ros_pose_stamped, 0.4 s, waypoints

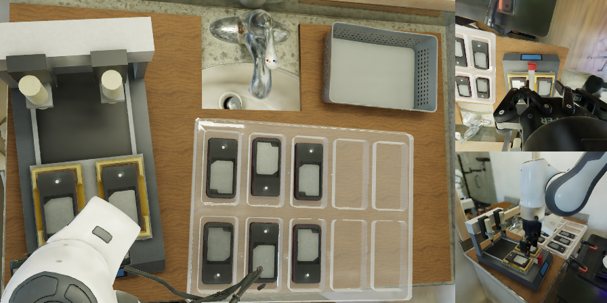R 337 280 154, 1 2 -100, -19 98 2, 69. Camera 435 236 868, 8 -23 -97, 6 -97 23
pose: {position: {x: 0.3373, y: 0.2802, z: 0.1539}, orientation: {x: -0.094, y: 0.995, z: 0.010, w: 0.008}}
gripper: {position: 0.0694}

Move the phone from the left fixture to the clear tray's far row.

pose: {position: {x: 0.3803, y: 0.3038, z: 0.1431}, orientation: {x: -0.093, y: 0.996, z: 0.002, w: 0.001}}
gripper: {position: 0.0695}
